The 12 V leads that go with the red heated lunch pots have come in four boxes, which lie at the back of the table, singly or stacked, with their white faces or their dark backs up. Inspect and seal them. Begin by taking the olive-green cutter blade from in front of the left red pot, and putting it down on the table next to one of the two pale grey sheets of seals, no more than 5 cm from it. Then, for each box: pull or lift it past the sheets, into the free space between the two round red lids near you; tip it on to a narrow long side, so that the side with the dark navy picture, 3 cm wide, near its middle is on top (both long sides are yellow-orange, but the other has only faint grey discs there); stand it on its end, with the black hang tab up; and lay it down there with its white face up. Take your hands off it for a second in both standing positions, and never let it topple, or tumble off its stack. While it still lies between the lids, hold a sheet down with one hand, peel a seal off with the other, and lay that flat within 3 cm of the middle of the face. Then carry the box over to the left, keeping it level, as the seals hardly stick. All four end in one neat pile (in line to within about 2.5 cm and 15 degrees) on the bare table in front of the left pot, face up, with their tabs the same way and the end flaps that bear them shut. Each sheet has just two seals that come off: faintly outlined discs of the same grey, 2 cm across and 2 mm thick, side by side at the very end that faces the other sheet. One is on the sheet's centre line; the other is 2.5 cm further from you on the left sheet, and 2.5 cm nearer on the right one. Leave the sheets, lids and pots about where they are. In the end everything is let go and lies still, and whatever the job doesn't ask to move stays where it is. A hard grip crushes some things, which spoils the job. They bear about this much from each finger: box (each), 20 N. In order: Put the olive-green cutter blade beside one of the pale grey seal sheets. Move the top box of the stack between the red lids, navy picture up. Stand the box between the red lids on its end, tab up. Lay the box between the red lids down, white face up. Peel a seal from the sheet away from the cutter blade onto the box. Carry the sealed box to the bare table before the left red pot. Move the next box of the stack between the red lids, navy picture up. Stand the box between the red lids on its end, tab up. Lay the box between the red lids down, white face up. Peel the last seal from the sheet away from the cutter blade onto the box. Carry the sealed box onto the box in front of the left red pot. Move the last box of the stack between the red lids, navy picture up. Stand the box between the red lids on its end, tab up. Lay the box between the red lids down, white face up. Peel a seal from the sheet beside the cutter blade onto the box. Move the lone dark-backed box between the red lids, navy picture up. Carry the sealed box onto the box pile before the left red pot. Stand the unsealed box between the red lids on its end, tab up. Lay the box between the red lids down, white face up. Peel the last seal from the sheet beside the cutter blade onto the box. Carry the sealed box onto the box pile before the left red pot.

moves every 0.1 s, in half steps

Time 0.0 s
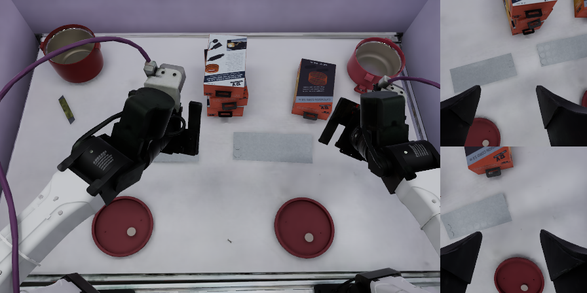C565 R575673337509573568593518467082 L482657337525559576596491475082

L487504507498496499495
L476508512496494500495
L440520530489486499490
L407532547484478501494
L379546562479472501490
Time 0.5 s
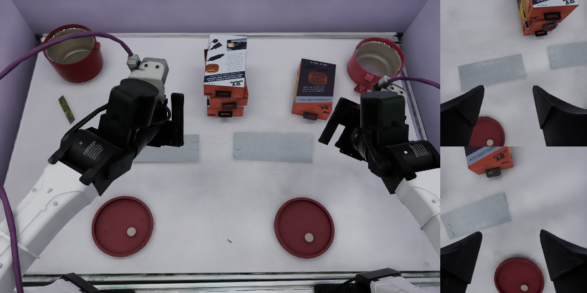C565 R575673337509573568593518467082 L472660342518563576598489485071

L373552566477472502494
L375554567477472502490
L375548569478474500494
L377538575481474497490
L374534580486474497494
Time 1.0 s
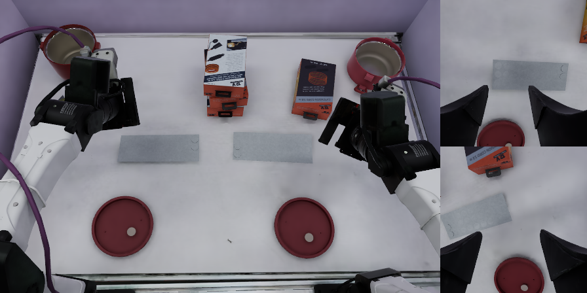C565 R575673337509573568593518467082 L444675354500577564599491511058

L373538579485474499490
L373546579485474499494
L373554579482474500490
L369558577482472500494
L367562576481470502490
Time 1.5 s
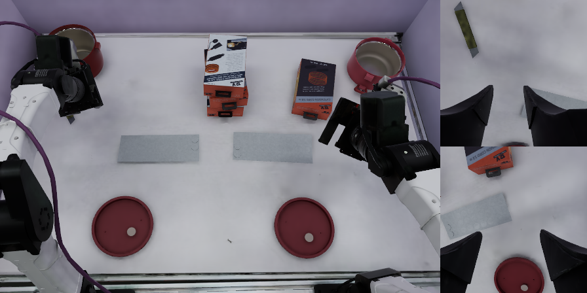C565 R575673337509573568593518467082 L418690368488585551594493533045

L365566573481470502494
L378562564482472500500
L389556551484474501500
L420534529487480503500
L448512514491486504500
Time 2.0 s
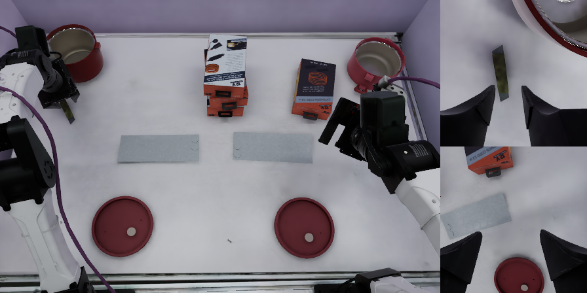C565 R575673337509573568593518467082 L397705380482590539588497547040

L472492502496490504500
L483480503500494504500
L485482504500494504500
L485482504500494504500
L484482505503494504500
